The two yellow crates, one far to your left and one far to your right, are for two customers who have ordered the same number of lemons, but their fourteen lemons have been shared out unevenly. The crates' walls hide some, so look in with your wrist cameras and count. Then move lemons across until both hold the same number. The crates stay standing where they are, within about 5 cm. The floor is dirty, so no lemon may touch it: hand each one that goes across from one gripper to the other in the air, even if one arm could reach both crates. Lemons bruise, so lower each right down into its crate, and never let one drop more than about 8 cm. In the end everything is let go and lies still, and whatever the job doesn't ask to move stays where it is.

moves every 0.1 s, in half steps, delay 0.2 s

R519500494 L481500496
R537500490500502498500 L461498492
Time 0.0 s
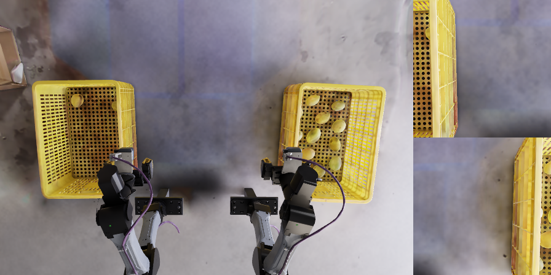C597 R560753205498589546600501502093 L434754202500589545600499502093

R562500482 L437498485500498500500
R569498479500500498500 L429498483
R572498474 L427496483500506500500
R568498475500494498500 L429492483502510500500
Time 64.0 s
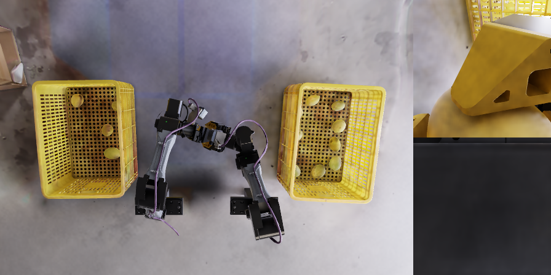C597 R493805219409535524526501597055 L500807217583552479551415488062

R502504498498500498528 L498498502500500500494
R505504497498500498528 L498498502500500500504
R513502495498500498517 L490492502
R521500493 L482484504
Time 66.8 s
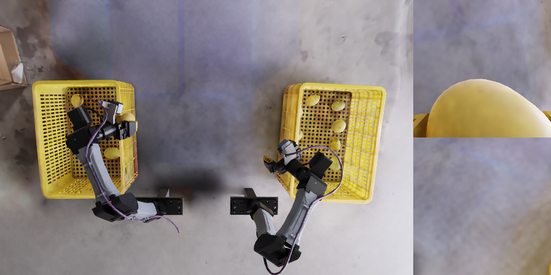C597 R565795205447573544579524556082 L421791232554579527584451477062

R569524440456514495500 L425534504499506506500
R569526440454514498500 L426534506499508506500
R567526440456514497500 L426536510499508506500
R567530440455516500500 L428546508497510507500
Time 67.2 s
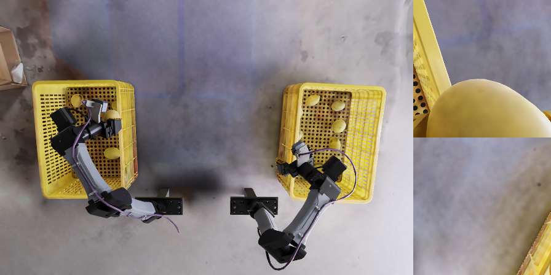C597 R580796200458581540587525542082 L405792236547582534588460476062

R564532439455516500500 L429552505497510505500
R564532439455516500500 L432556507497510505500
R562536437455518502500 L436566506495510505500
R562540437455518502500 L440576505493512508500
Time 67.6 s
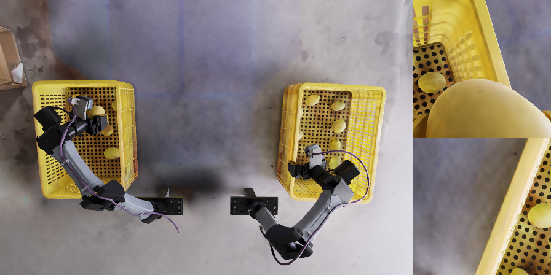C597 R591798197465587535592524532082 L392794239541583538591467474062

R560544436453520502500 L444582504493512508500
R558550436453520502500 L449594501492512508500
R558552436453522502500 L453602500492512510500
R558554438455522502500 L453606502492512512500
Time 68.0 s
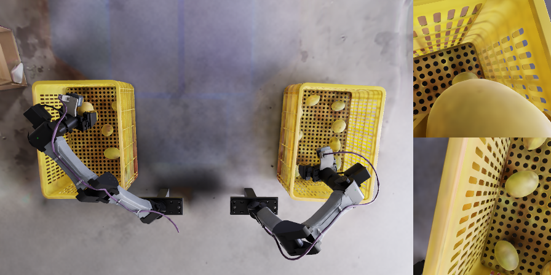C597 R604802191473592527596523517082 L380802241535585539593474473062

R559560440457522501500 L455612510496512517500
R559564442457522499500 L455620512498512519500
R560566446458522497500 L459624511498512519500
R560572448459522493500 L465632508498510521500
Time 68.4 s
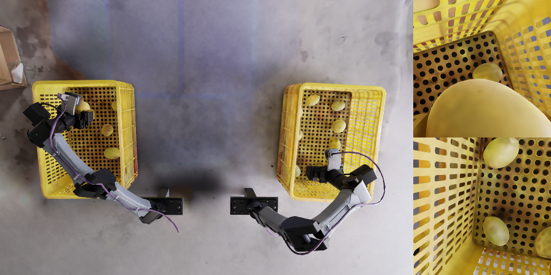C597 R612808186476595518597524505082 L374811242529588538594481471062

R560576448459522491500 L468638505499508523500
R558578446459522491500 L470640503499508523500
R556582447459522491500 L468620505504508530500
R556584447461522490500 L465608510509508533500
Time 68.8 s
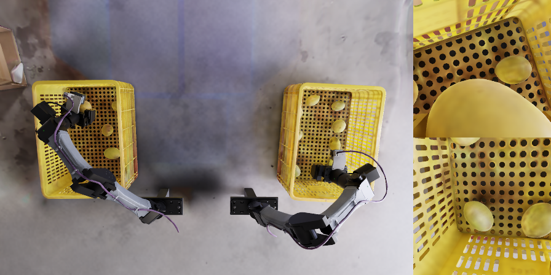C597 R621818182482598506598518491082 L371830241523591535595488470062

R554582445461522488500 L470608504509506533500
R550586446461522488500 L471594506512506534500
R546588447461522488500 L468586511516506537500
R540586448463522488500 L470578511516506535500
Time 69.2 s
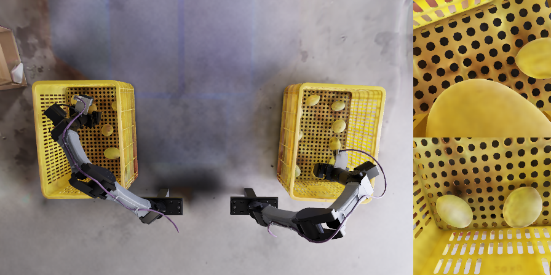C597 R628829178488599497597511479082 L369848238513592536595498470062

R529566453467516491500 L472554514513506530500
R523558454470514492500 L473546518511506524500
R515554456470514494500 L481548516508508519500
R511558455471512496500 L493560508503508512500
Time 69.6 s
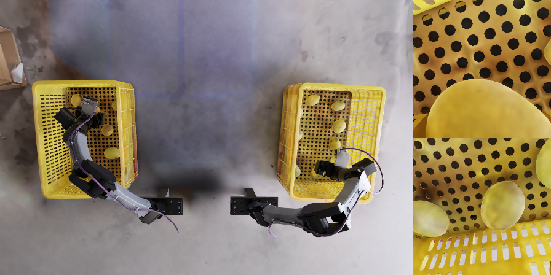C597 R633836176494599490596504472082 L366854239504591541595510470062

R505556456471512498500 L503572495497506505500
R503550456471510500500 L510582490492506502500
R499544457474508502500 L513582487492506500500
R497542460474508504500 L512576487492506502500
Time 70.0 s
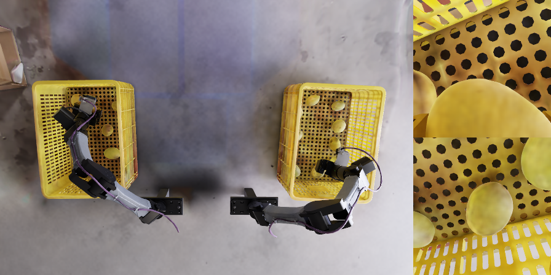C597 R635842174497599485594498467082 L364856241500589545594515470062

R498540462476506501500 L510570490494506501500
R498540462476506501500 L510568490494506501500
R498538462476506501500 L512570489494506501500
R494534462476504503500 L512564487492506502500
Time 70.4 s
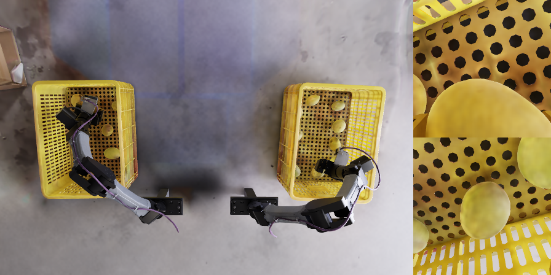C597 R636844174498599483594496465082 L364859241499589545594516471062

R492530463479504505500 L512558489492506502500
R490524465479502507500 L512554489492506502500
R491524467481502506500 L512554489494506499500
R491524467481502506500 L513554487494506499500
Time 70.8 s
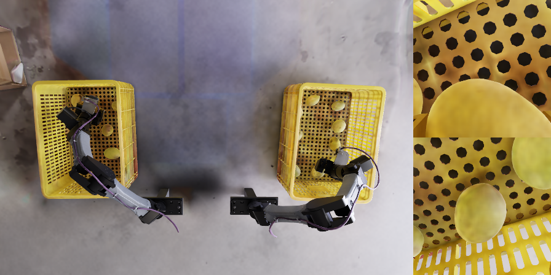C597 R636845173498598482593495464082 L364861241499589545594516471062

R490524465481502506500 L514554489494506499500
R489518470483500506500 L514546489494506499500
R492508475487500505500 L508528492494504501500
R494498483490500502500 L502508498
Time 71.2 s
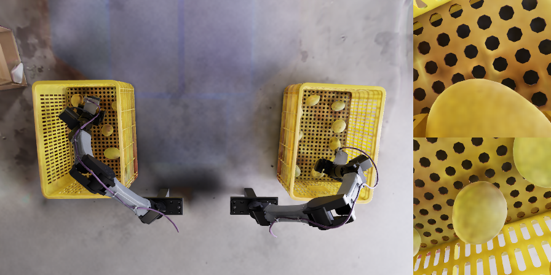C597 R636849171497597477593494464082 L365867239500590543594514469062

R494496489495500503500 L497498503
R490498494
R491500496
R494500499
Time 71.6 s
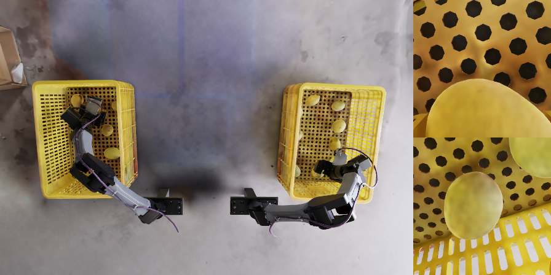C597 R636848169497596474593493464082 L365868239500591542593515468062

hold
hold
hold
hold
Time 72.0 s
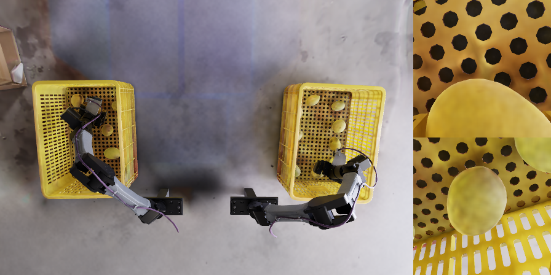C597 R635848169496596473593494464082 L365868239499591542593516468062

R498528492 L500498502500500498522
R499556484 L500498502500500498522
R498582482 L500498502500500498514
R499596484 L503500497
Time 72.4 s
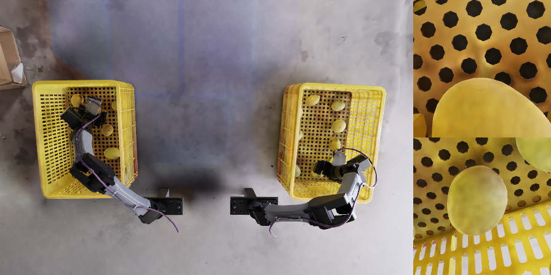C597 R635852167494596472593495463082 L364867239499590543593516468083

R502590489 L505502497
R507580496505496493500 L505502497
R513560501504494491500 L505502497
R511546502505494493500 L505502497
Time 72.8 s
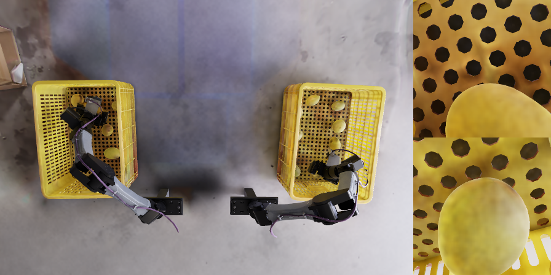C597 R633864165492596472592496461082 L364867239499590543593516468083

R511528502505494493500 L503502497
R511518502505494493500
R509512502503496493494
R504512501503496495494
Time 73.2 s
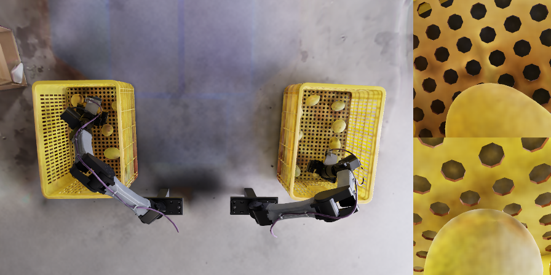C597 R634868165493596472592495462082 L364867239499591542593516468083

R502510500502496498489
R502510500502496498489
R500510498502496498489
R498508498502496498489
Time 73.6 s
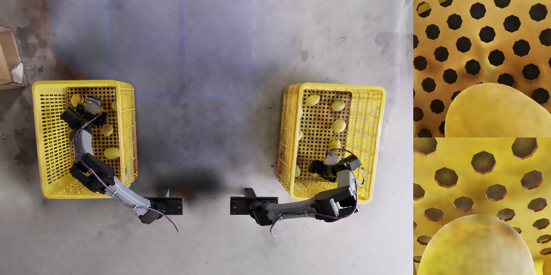C597 R635869165495596473592494462068 L364867239499591542593516468083

R498504498500498500489
R502500500500498500489
R502500502500500500489
R502500502500500500494
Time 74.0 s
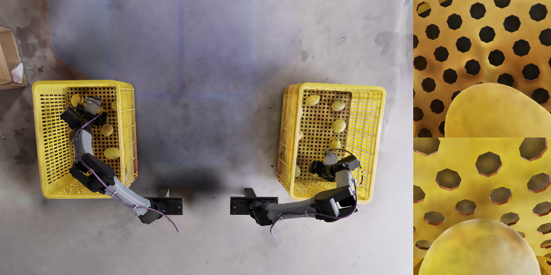C597 R634870165496596473593494464058 L364867239499591542593516468083

R502500502500500500494
R503480503500500500494 L501486496
R504460507500500500504 L503470493
R498412509507494503500 L505430485500500498500
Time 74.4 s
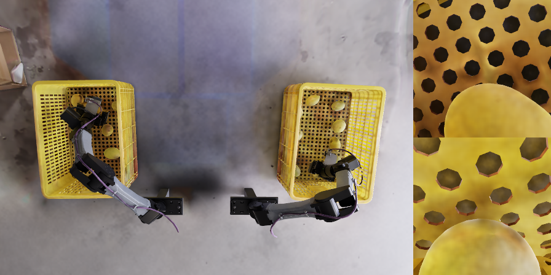C597 R634870165496596473593494464058 L365867239500591542593515468083

R493364514513490505500 L506390480497500495500
R483322514524482507500 L512352487493504485500
R487352513522484507500 L504368499496504491500
R469360509523480513500 L509366502492506483500
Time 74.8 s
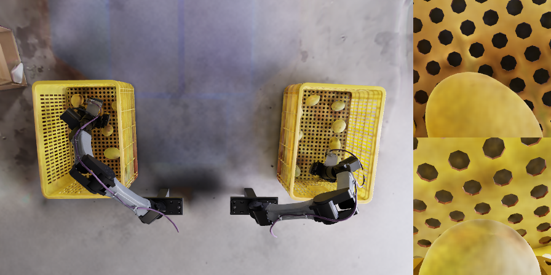C597 R634859166496597477594496467058 L368860237505592538594509467083

R446368504525476521500 L529370494484506475500
R425350502528470525500 L543356491478508466500
R440372505524476517500 L540390487482506473500
R435366512528474516500 L560404477479506470500
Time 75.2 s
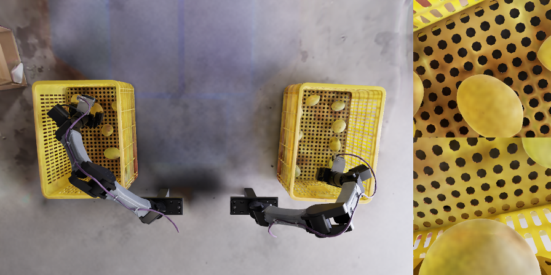C597 R632837166495599488598502479058 L366838241513592536594501465083

R419370514529470520500 L583420467473506463500
R396360521532466524500 L592402482477502462500
R414386519527474519500 L573432486483500471500
R403384525529474520500 L581440484483496467500
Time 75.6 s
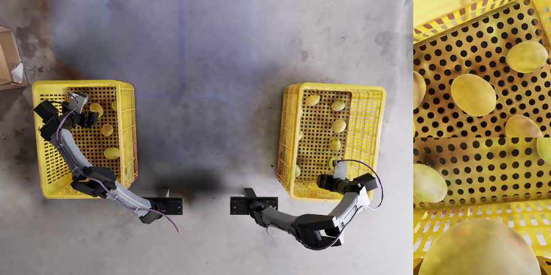C597 R626820167492600499599508493058 L372821242523592532592490463083

R387396537530470524500 L588440489484490465500
R370388551534466525500 L591416505493486467500
R393406546529472518500 L575436504494488473500
R396424547526476517500 L571434499497490476500
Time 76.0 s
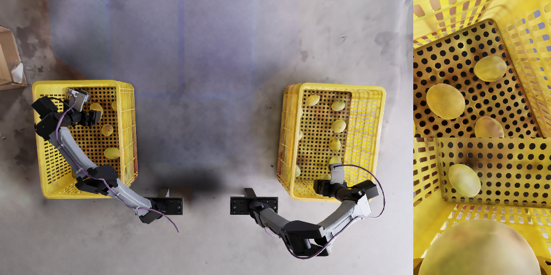C597 R617810170486599507599514504058 L381814243533590529591478465083

R397440543525478519500 L565420498500488480500
R389444547525476519500 L567410496502488481500
R380446551527476519500 L576404490502490481500
R378452551529476518500 L583406486502492479500
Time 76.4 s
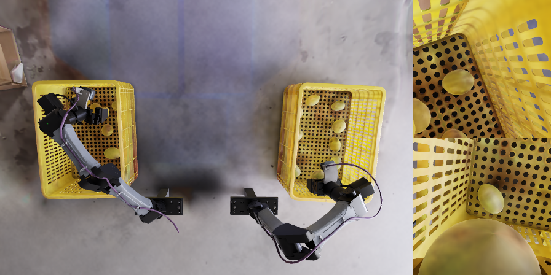C597 R606803176480597514597518518058 L390810244541586529590467470083

R378458551529476520500 L584414482500492480500
R382464550531478520500 L583430478497494478500
R384470550531478520500 L584440473493494479500
R386474552533480519500 L584444471493496479500
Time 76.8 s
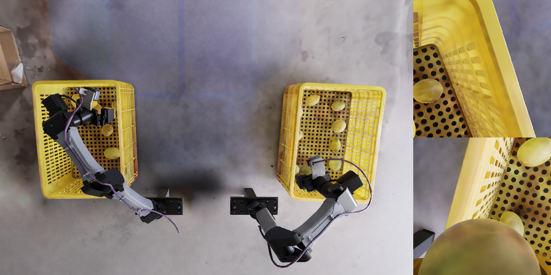C597 R590800184471594520592521534058 L403800243549582529586458473083

R392476557534480517500 L586452471493498479500
R398480559536482517500 L587456469491500479500
R401482561536484517500 L587460467491500479500
R401482561536486517500 L587464467490502482500
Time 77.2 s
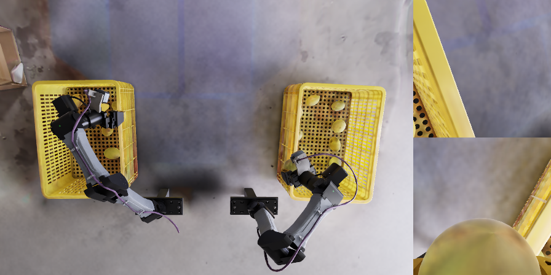C597 R577801189462590523585524547058 L413798240557579524582449475083

R401482561537486519500 L585466467490502482500
R401482561539486520500 L583468467490504482500
R402480558538484522500 L583470467490504482500
R400480557538484524500 L584472465488504482500
